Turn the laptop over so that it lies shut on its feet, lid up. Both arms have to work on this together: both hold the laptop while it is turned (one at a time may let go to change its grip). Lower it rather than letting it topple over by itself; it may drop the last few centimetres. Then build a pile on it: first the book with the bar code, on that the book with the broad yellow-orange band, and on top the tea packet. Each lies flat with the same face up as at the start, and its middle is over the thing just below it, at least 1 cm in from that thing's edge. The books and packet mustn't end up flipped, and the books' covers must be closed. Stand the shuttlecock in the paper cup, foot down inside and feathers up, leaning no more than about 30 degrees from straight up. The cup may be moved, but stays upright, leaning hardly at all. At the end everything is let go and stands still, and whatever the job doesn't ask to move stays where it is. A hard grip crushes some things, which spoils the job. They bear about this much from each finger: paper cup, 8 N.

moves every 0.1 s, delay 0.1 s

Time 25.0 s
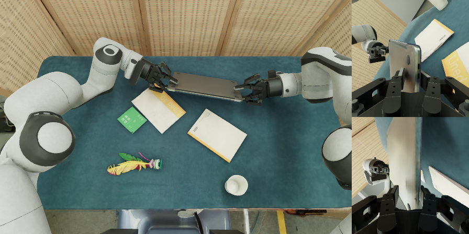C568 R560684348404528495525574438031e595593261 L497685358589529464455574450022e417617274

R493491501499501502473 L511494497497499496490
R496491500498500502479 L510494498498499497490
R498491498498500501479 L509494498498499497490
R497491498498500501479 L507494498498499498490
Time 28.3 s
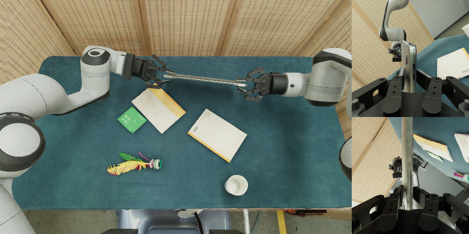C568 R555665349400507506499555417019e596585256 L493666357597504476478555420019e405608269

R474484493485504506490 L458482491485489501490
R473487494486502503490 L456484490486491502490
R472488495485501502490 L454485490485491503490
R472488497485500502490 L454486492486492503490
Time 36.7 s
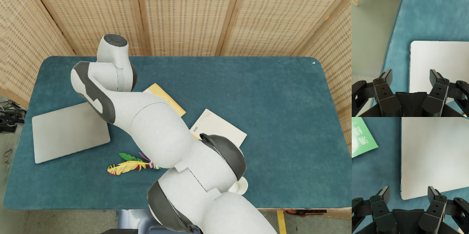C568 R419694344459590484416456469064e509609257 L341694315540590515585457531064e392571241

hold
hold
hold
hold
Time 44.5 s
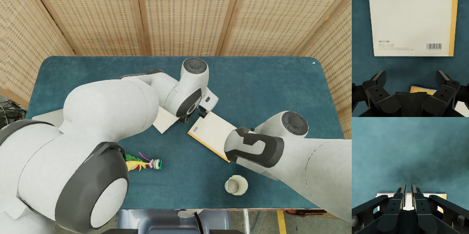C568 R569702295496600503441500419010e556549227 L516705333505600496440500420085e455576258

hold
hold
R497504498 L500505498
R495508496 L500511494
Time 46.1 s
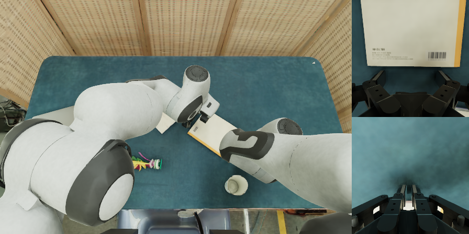C568 R568708293496600504440500420010e555552232 L519711331506600496441500419085e456579259

R497507506 L502507495
R497508506 L504508494
R497508506 L505507494
R497509506 L506507493
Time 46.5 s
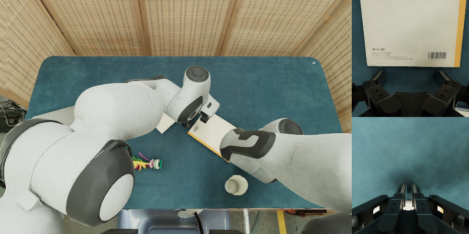C568 R568708293495600504440500420010e555552232 L518711331505600496441500419085e456579259

R497509506 L507507492
R497509506 L508507491
R497509506 L510507490
R496509506 L511507489
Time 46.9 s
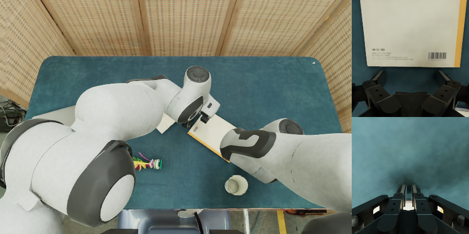C568 R568708293495600504440500420010e555552232 L519711331505600497441500419085e457579259

R496508507 L510507489
R495508507 L508507489
R494507508 L507507490
R493507509500500500500 L507506489
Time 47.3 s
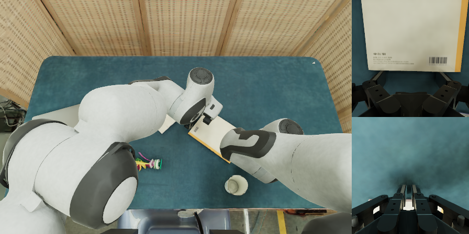C568 R568708293495600504440500420010e555552232 L521711330505600497441501420085e458579259

R491505510 L508504489499500499500
R490502511 L509502488
R488498512501500501500 L508497488498499498500
R487493513 L507492488498499498500
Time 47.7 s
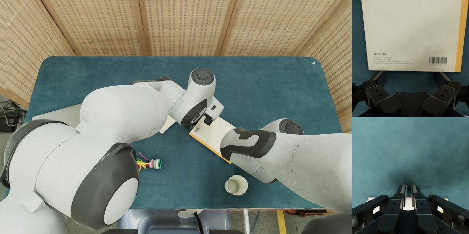C568 R568708293495600504440500420010e555552232 L522711329505600497440501420085e458579259

R486484514 L506484488497499498500
R486477513501500502500 L506476488497499498500
R486466512 L506466488497499498500
R484457510500500503500 L505458486496499498500
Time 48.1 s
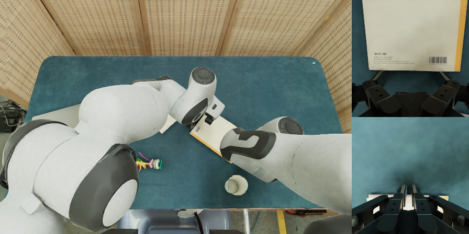C568 R568706294495600505441501419010e556551230 L523709330506600498441502420085e458578258

R486453506500501503500 L502456486496500498500
R488453501500501503500 L499458485496500498500
R487463498501501503500 L500470483496501498500
R487475495 L500482482496501498500
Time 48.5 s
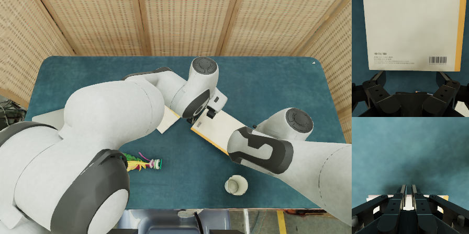C568 R569696297495600505441501419010e559547222 L523698332506600499442502418085e456573255

R487485494 L500491481496502499500
R487491495 L501496482496502498500
R488493496 L501496483496502498500
R488493498 L502495484496502498500
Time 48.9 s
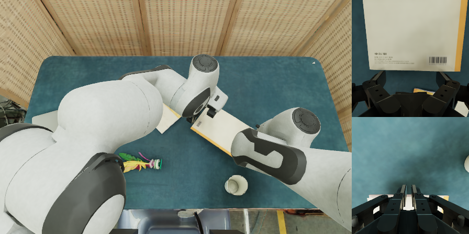C568 R568693296494600506441501419010e561546217 L522696331506600498442502419085e455571254

R489493499 L502495486497501498500
R491493502 L503495488
R493494503 L505496490
R495495504 L507498491
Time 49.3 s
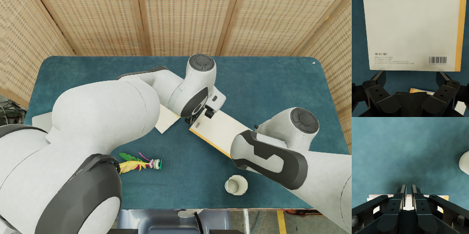C568 R567692294493600505441500419010e561545216 L521695329507600496442501419085e454570253

R495496505 L508500492
R495497505 L508500492
R495497506 L508500493
R495497506 L508500493
R495496506 L508500493
R495496506 L508500493
R495496506 L508500493
R495496506 L508500493
R495496506 L508500493
R483496510501499500500 L500500490498499499500
R470496515501497500500 L493500486498497499500
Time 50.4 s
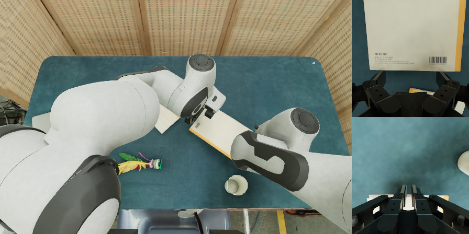C568 R566692294493600504441499419010e561545215 L521695329507600496442501419085e454569252

R458496517501495500500 L479500485498495499500
R449496520501493500500 L470500484499493499500
R453496520501493500500 L475499485500493498500
R452497522501493500500 L474499486501493498500
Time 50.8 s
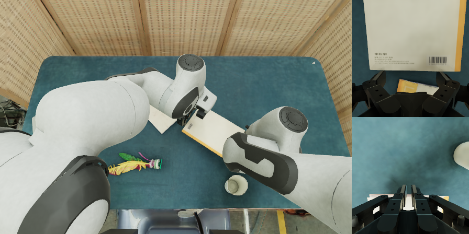C568 R558692295493600504445499417010e560545215 L511695328506600495445499416085e451567251

R452498522501493500500 L474499486501492498500
R452499522501493500500 L475499486501492498500
R448500523501493500500 L472500487501492497500
R446500524501493500500 L470500488501492497500
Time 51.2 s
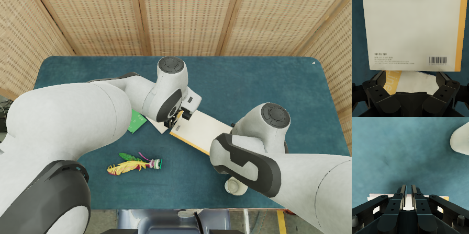C568 R548691296492600503452499412010e557545216 L498695326506600495452498413085e446563247

R447500524501493500500 L472500488501492497500
R445501524501493500500 L471499489501492498500
R444501524501492500500 L471499489502492498500
R446502523501493500500 L473499490502492498500
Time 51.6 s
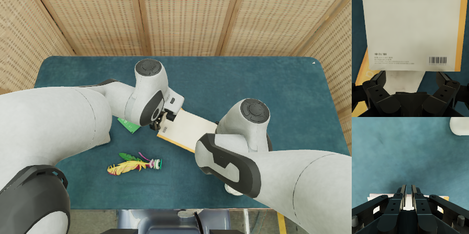C568 R536691299492600503459500409010e554546218 L484695324507600495459498409085e441559244

R444502523501493501500 L472499490502492498500
R443503523501492501500 L471499490502492498500
R444503523500493501500 L473499491502492498500
R442503523500493501500 L472499492502492499500
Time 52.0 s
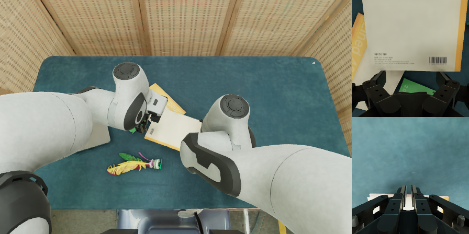C568 R524690301492600503467500406010e550547220 L470695322507600496467498406085e437556240

R440504524500493501500 L471498493502492499500
R441504523501493501500 L473498493502492499500
R439505523501493501500 L472498494501492498500
R438505522501492500500 L471499494501492498500
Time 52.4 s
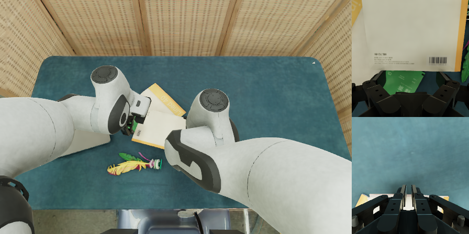C568 R512690304492600502474499403010e546549223 L456695320508600497475499403085e434554237

R439505522501493500500 L473499495502493499500
R437506522500493501500 L472499495502493499500
R436507521500492501500 L471499495502492499500
R438507521500493501500 L473499495502492499500
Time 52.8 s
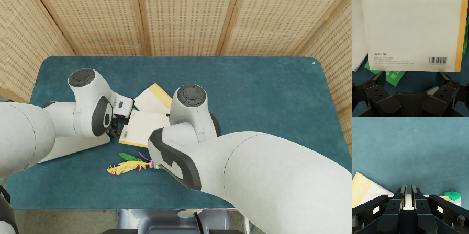C568 R499689306493600501483500402010e541551226 L443695318508600497483499401085e431553235

R436507521501492501500 L472499496502492499500
R434508521500492502500 L470499497502492499500
R435508520500493502500 L472499497501493499500
R433508520500493502500 L471499498501493499500
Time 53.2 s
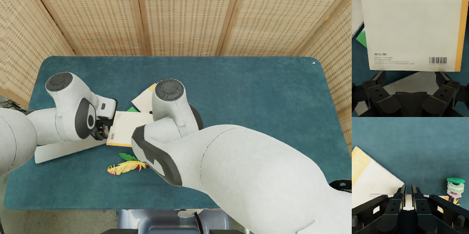C568 R486689309493600501491500400010e536554229 L429695315509600498492499400085e427552233

R432509520500492502500 L470499498501493499500
R434509519500493502500 L472499498501493499500
R432510519500493502500 L471499498501493500500
R431510518500492502500 L470499498501492500500
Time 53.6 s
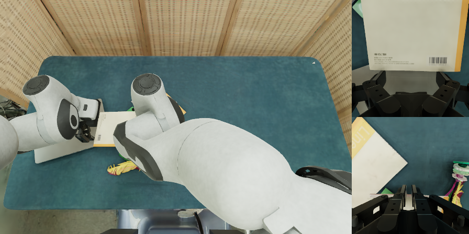C568 R473688312493600500500500400010e531558233 L415695314509600499500499400085e424552232

R433510518500493502500 L472499499501493500500
R432511518500493503500 L471499500501493499500
R431511518499493503500 L471499501501493499500
R432512518499493503500 L472499502501493499500
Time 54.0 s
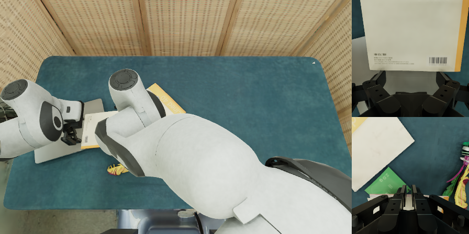C568 R460688314494600500508500400010e525563236 L402695311508600500509499400085e421552231

R430512518499493503500 L471499503501493499500
R429512518500492503500 L470500504500493499500
R431513517500492504500 L472501505500494499500
R430514516499492504500 L471504505500494499500
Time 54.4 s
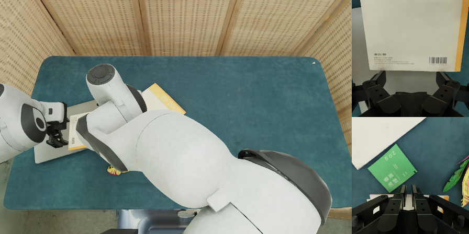C568 R446688317495600499516500401010e519569239 L389694309508600502518501402085e418552229

R429515516499492504500 L471506505499494498500
R431516515499492504500 L473508506499494498500
R434526515499491504500 L476518506499494497500
R437536515498491505500 L480528506498494497500
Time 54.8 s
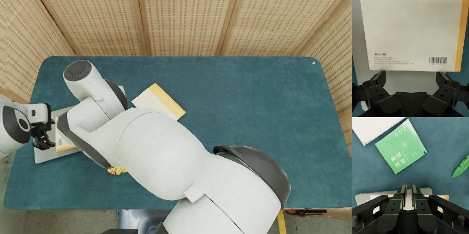C568 R433688320496600500523501403010e513578243 L377694307507600504526502404085e414553230

R448536513498493505500 L490527508498496497500
R460538512498494505500 L498530510499497498500
R469537511498495506500 L504531511
R477534509498496506500 L507530510
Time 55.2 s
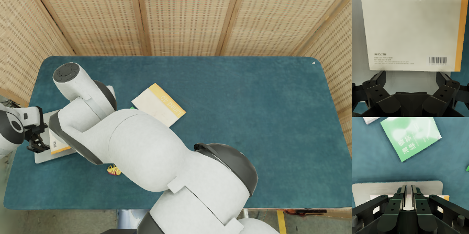C568 R425695322497600499529500404010e507588246 L370700305508600503533501406085e410556233

R481531507498497506500 L506528509
R483526507499498506500 L505524509
R485522508499499507500 L503520509
R485517508499499507500 L502515510
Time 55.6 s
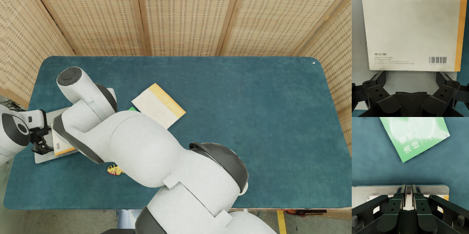C568 R424702323498600498531499405010e506593248 L369706305508600503534500406085e408559236

R486514508499499507500 L501512509
R487512508499499507500 L501512509
R488512508499499507500 L500512508
R491511509499499507500 L498511507
R493511510499499507500 L495510506
R496510510499499507500 L493509505
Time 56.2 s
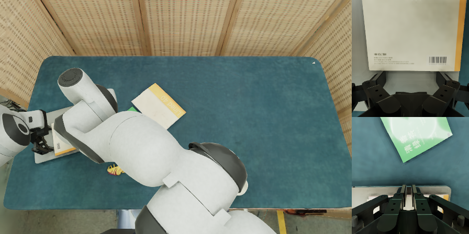C568 R424703323497600498531499405010e506594248 L369707305509600503534500406085e407560237

R499509510499499506500 L491509504
R503509510499500506500 L489508503
R506508510498500505500 L487507502
R510508509498499505500 L484506501
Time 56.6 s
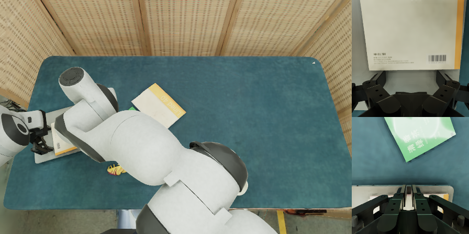C568 R423702324496600499531500405010e506594248 L368707305509600504533501406085e407560237

R514507509498499504500 L480505500
R517507509498499504500 L478504500
R520506507497499504500 L476502501
R520502506497499504500 L477497501
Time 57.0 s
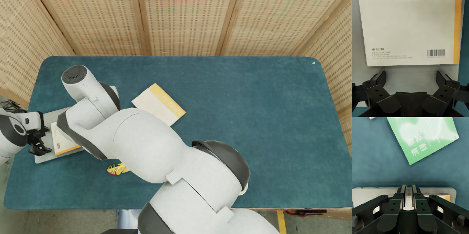C568 R425702326495600500531501405010e507593249 L366707303509600503533500406085e406560236

R520497505497499503500 L478493502
R517479503497499503500 L481475502
R515463502497499503500 L483457502
R513469499497499503500 L485460501
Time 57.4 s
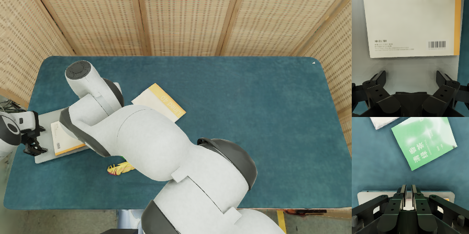C568 R427697328494600500531502405010e509590249 L363704303510599503533500406085e406559235

R513482498496499502500 L486469500
R513498496496499502500 L487484498
R513510497495499502500 L489496496
R512515498495499502500 L489501495
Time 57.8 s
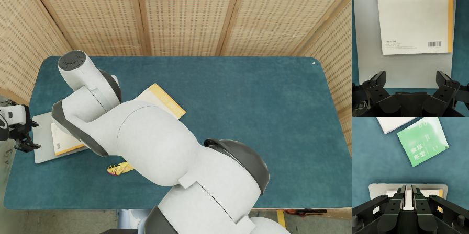C568 R428688328493600501531503405010e511585247 L363695305510599505533501405085e408556231

R511514499496499502500 L489502495
R509510502497500502500 L490501496
R504506503 L492501498
R499502503 L496501501
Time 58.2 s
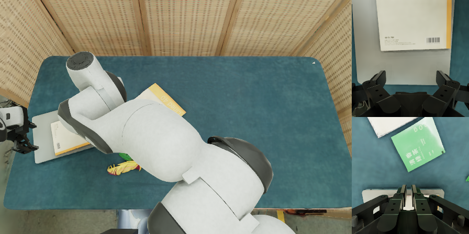C568 R431691327493600497532499405010e512585248 L361695303510599504533500406085e408556231

R496501502 L498501503
R495501501 L500501504
R496501500 L500501504
R498501501 L500501503
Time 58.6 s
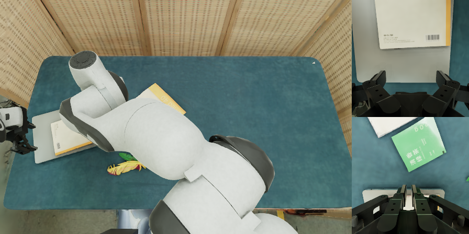C568 R431691328491600497532500405010e513585249 L360695303509600503532500405085e408556231

R500502501 L499501502
R500502501
hold
hold
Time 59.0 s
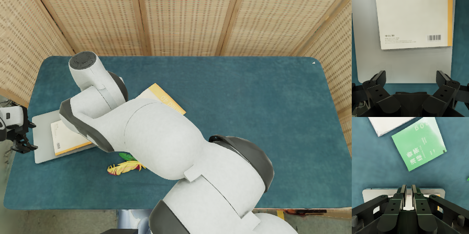C568 R431691328491600497532500405010e513585249 L360695304509600503532500405085e408556231

hold
hold
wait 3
R513499500500504499500 L510499512500503500500
R526499500500508499500 L519499523500507501500
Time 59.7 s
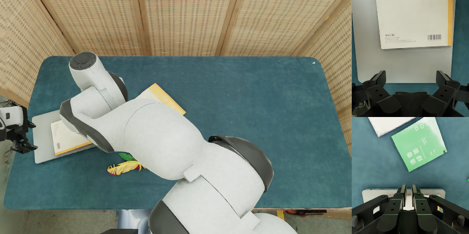C568 R431691328491600497532500405010e513585249 L360695304509600503531500405085e408556232

R538499498500512499500 L528499534500511501500
R535497494499510499500 L524500530500509501500
R538494489498511499500 L527502530500510500500
R540492485498512500500 L528502529500510500500
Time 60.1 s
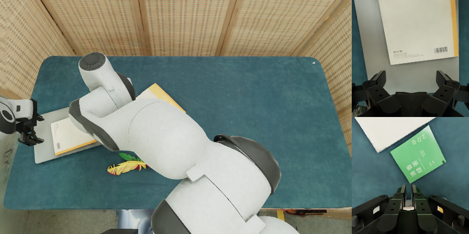C568 R438693330493600499523501403010e514582248 L367694311508600502522500402085e410557234

R544493484498514500500 L532502530501511501500
R537493484498511500500 L526502525501509501500
R538493482498512500500 L529502525501509501500
R538493481499513500500 L530501526501510500500
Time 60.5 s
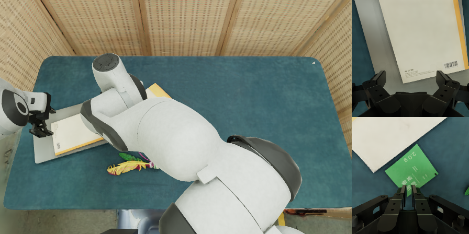C568 R448693329493600499512500401010e518577246 L375695319507600502511501401085e412558237

R541494480499514500500 L534501529501511500500
R534494481499511500500 L527501524501509500500
R535494481499511500500 L529501525500510500500
R536494481499512500500 L531501525500511501500
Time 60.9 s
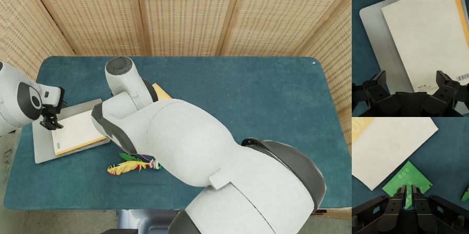C568 R457693327494600500501500400010e521571244 L384695326507600501500501400085e414559240

R539495481498514500500 L535501528500512501500
R532495483498511500500 L529501523501510500500
R532494484499511500500 L531501524501510500500
R532494484499512500500 L532501524500511500500
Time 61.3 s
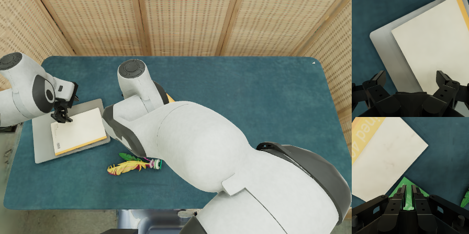C568 R466693325495600500489499401010e524567241 L394695333506600501489501401085e416561243

R535495483499514500500 L536501527500512500500
R528495484499511501500 L530501523500510500500
R529495485499511501500 L532501523501510500500
R529495485499512501500 L533502523500511500500
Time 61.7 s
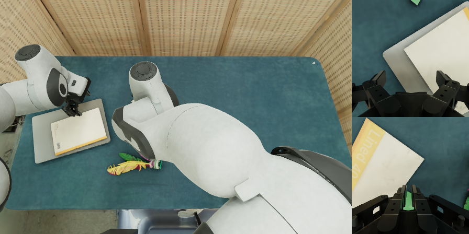C568 R474692324495600500478499402010e527564239 L404695340505600500478501402085e418563246

R532496486499514500500 L537501525500513500500
R526496487499511500500 L530501521500510499500
R526498487499511500500 L533501523501511499500
R525501488499512501500 L534502523501512499500
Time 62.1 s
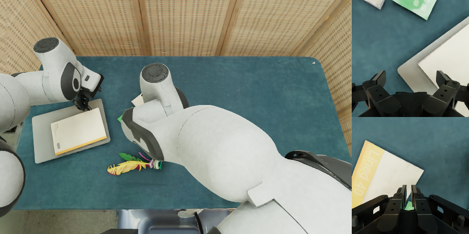C568 R482692323496600501467500406010e530562238 L414695346504600499468501405085e421565249

R527503489499513501500 L538502525500514499500
R522503489499511500500 L531502521500512499500
R521505490499511500500 L533504522500512499500
R519506490500512500500 L535506523501513499500
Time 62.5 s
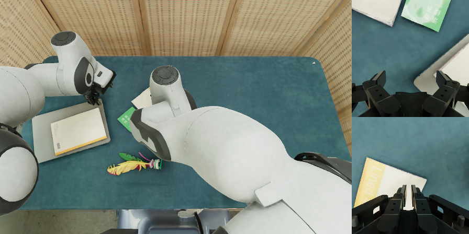C568 R489694322496600501456500410010e531561237 L424695351504600499458500409085e423568253

R520508491500513501500 L539508524501514499500
R516507491499511501500 L532507520500512499500
R515508491499511501500 L534509520500512499500
R514508493499512500500 L535512521500513499500
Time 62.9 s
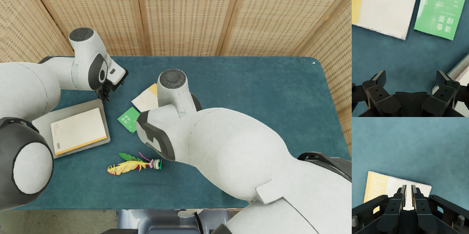C568 R494697322497600502447500415010e532561237 L434697356503600498448500415085e426572257

R514510494500513500500 L537513523500514499500
R512509494500511500500 L531512520500512499500
R509509494499510500500 L529512519500511498500
R506509494499508500500 L524510517501509498500
